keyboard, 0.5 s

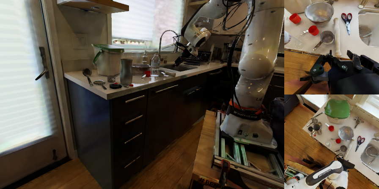R 290 172 1197, -51 80 32, 56 2 83, 63. Camera 270, 2 35 94, 100 -6 0

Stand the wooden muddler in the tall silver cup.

> a19 f36 w13 x4
